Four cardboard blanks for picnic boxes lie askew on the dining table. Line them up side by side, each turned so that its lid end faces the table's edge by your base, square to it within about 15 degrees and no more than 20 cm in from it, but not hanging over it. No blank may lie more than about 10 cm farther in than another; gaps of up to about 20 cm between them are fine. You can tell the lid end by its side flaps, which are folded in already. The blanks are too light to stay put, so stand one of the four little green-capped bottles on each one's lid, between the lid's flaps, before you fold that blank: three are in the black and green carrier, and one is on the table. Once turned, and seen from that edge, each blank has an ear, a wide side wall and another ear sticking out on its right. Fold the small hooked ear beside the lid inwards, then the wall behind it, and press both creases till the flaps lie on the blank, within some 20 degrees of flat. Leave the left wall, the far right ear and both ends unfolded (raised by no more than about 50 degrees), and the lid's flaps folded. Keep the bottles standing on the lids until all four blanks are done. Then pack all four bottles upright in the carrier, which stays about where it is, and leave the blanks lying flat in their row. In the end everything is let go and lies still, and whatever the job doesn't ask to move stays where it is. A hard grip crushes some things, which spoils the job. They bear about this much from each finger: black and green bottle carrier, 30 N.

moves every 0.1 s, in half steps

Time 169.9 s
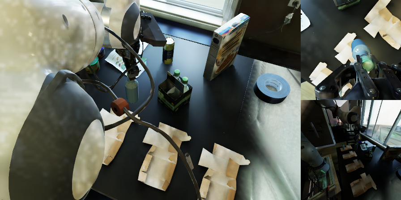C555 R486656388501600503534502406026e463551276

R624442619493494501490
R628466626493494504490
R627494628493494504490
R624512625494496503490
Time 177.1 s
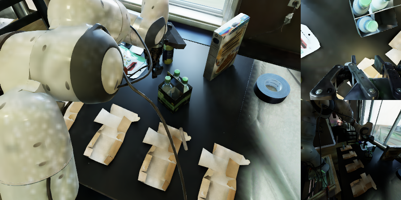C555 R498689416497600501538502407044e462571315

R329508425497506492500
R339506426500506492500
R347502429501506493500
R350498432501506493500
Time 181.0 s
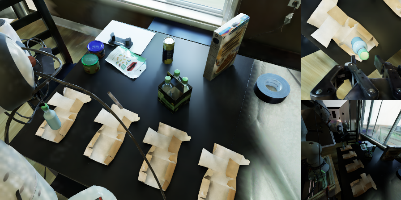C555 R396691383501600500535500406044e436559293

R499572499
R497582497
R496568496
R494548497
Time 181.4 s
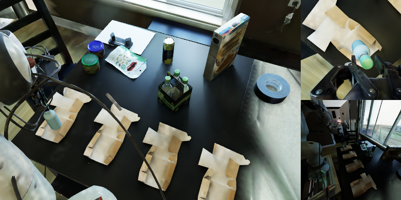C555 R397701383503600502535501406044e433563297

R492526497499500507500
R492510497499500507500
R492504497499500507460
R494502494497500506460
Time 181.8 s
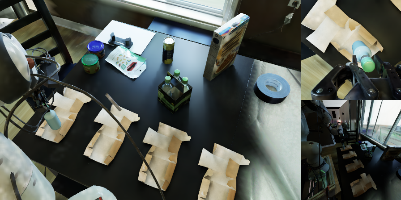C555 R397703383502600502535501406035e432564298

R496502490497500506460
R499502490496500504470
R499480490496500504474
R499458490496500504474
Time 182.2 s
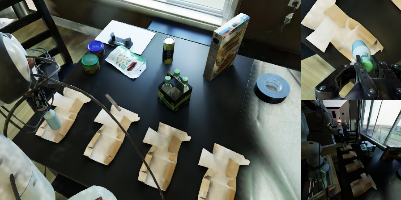C555 R396703383502600502535501406025e432563298

R501432490496500504474
R507408490496500504490
R542388497
R581376504
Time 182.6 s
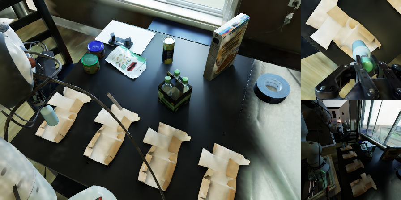C555 R397693384500600502534501406025e436560294

R629380513
R664388514
R680398513
R681404509
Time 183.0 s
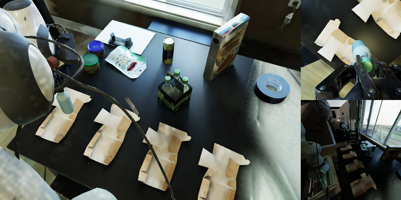C555 R420678390500600502533501405025e446555288

R675408506497494500490
R667408506497494500490
R664408509497494500490
R663404513496496501490
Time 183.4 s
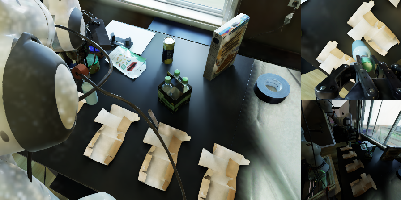C555 R446667393500600502533501405025e454553283

R663404519
R664404523497494500490
R665420524497494500490
R664434526497494500490
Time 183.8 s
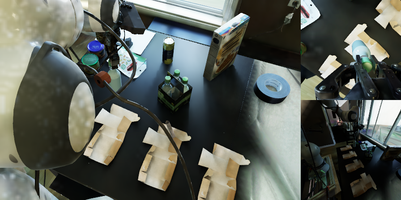C555 R472655397500600502533502405025e459552282

R664458529496496499490
R664480534494496500490
R661494540494496503490
R661500543494496503490
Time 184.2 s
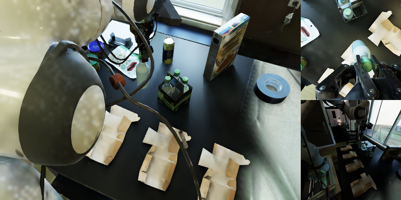C555 R498650400501600502533502405025e462554288

R655508546494496503490
R648512547494496503490
R619530543496496504490
R595546538496496504490
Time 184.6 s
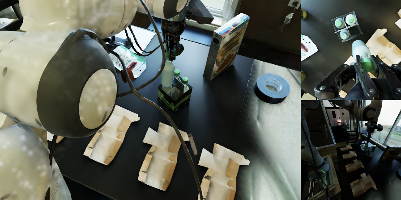C555 R520653404502600501532501405025e464559299

R558544530497496503490
R534532526497496503490
R514514523e499524535
R504498521501496504490
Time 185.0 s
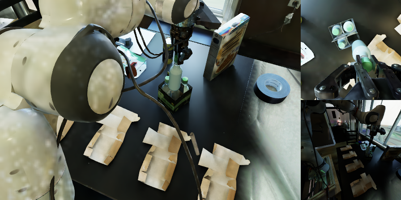C555 R526660406502600499532498405025e465564306

R501490516503496506490
R497488511501496504490
R496488510
R494490508
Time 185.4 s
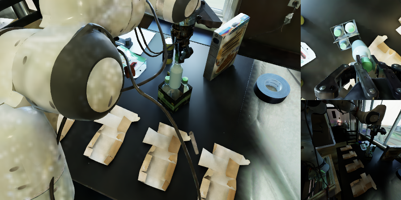C555 R526659407502600500533500406025e465564307

R494494506
R497496503
hold
hold
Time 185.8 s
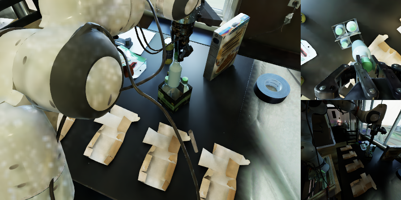C555 R526658408500600500534500406025e465565307

hold
hold
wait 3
R504502501501490499490
R510504504504478496490
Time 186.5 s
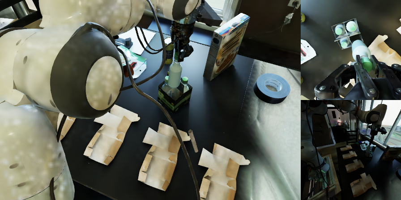C555 R526659408500600500537500407025e465565308

R513526507504480496490
R513546510504488496490
R514568511504494496490
R514582511
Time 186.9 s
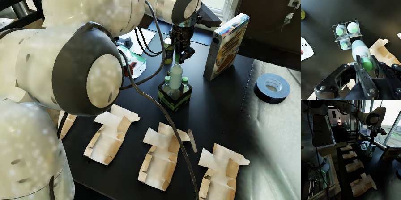C555 R527663409501600500543499410025e465567310

R513584510
R511578509e520514514
R508568506e523510509
R506562503506500500490
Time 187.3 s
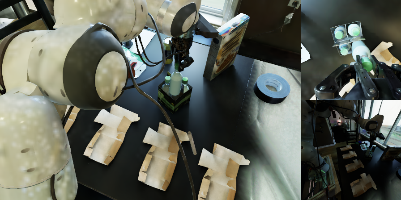C555 R528675410502600500543499410025e466570314

R506558500
R503558500
R501574501
R500588503506500500490
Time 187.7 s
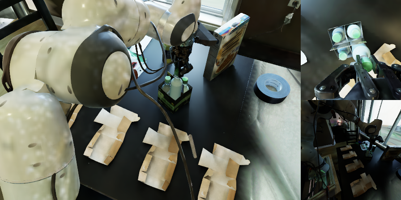C555 R528683409502600500543499410025e467573316

R501596501
R501598501e530524518
R501588501e531522514
R501576501
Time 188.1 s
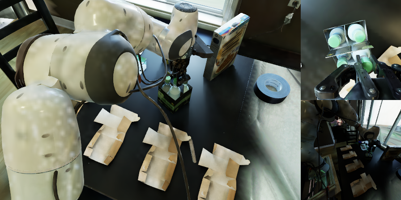C555 R528698409501600500542499409025e469577320

R504554499
R501538496
R499520499
R497508500
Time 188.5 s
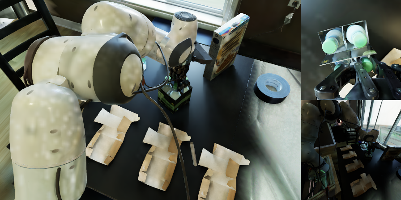C555 R529704409501600500542499409025e471580322

hold
hold
hold
R497502497
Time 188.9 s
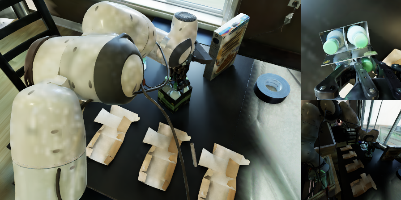C555 R529704410502600501542500409025e471580322

R496502496
R496502496
R496500496
R496500496
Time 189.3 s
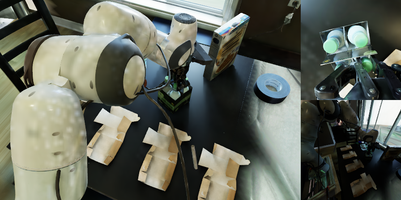C555 R528704409502600502543501410025e472579321

R497500497
hold
hold
hold
R500500497497500500518
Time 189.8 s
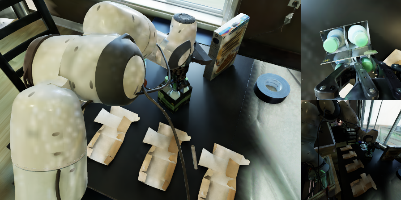C555 R528704409502600502543501410025e472579321

R500500497497500500518
R500500497499500501518
R500500497499500501511
R500476497
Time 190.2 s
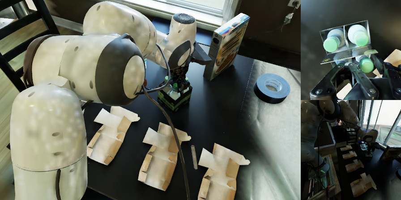C555 R528704409502600502543501410044e472578321

R500450497e510476476
R500422494e509464466
R499402493
R490376479499504501511
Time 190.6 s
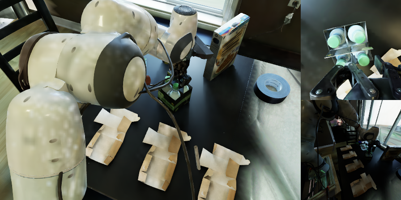C555 R528697409503600502545501411044e472575318

R483362463499506501511
R477376452499506501530
R473396442499506501522
R477446455499504501530
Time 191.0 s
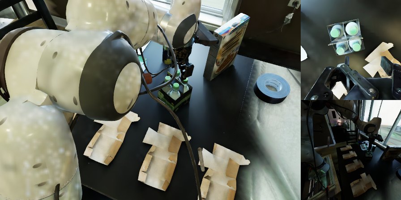C555 R527678406502600502545501410067e471566308

R483486472499504501520
R490508484497504500510
R496514493
R499510499
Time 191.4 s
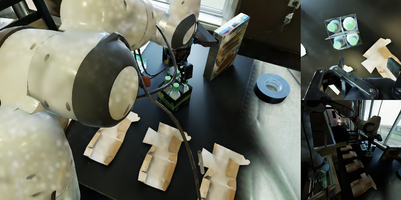C555 R525676402501600502544501410088e470564304

R500506503
R501504504
R504504504
R504504504
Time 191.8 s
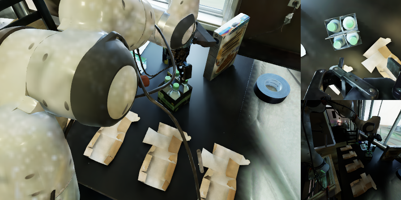C555 R524676402501600502543501410088e470564305

R504504504
R504504504
R504502504
R504500504
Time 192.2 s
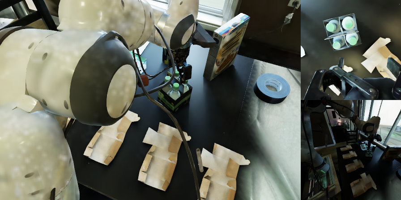C555 R525676402502600501543500410088e469564305

R503498506
R503498506
R501498504
hold
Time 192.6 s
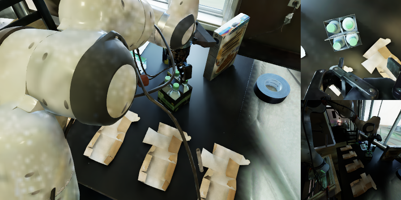C555 R525676402502600501543500410088e469564305

hold
hold
hold
hold
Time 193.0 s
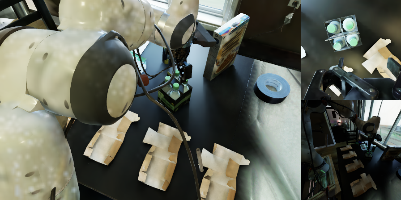C555 R525676402502600502543501410088e469564305

hold
hold
hold
hold
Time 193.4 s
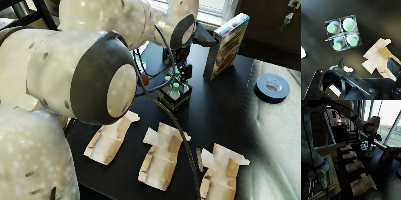C555 R525676402502600502543500410088e469564305

done
